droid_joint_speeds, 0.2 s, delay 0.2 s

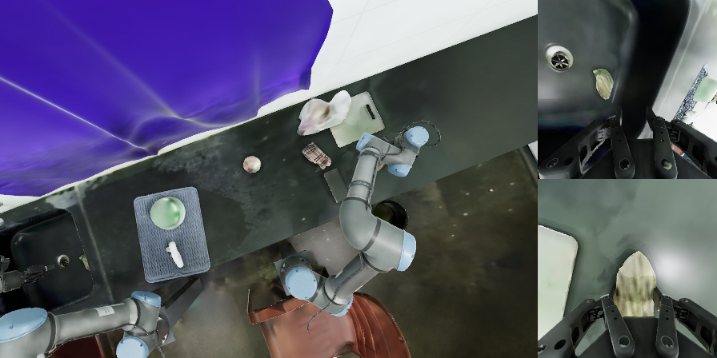R joints -138 -130 -83 -57 90 19, 369 -960 13, 0 0 -100, -93 -38 0, 59. L joints -30 -122 -91 -92 75 -311, 419 669 48, -6 -61 -79, 28 -77 58, 44. Camera 309 -331 1444, 10 -4 -99, -36 -93 0

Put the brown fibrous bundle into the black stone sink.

[0.10, 0.42, -0.05, -0.36, 0.03, 0.06, 0.79, 0.00, 0.00, 0.00, 0.00, 0.00, 0.00, 0.49]
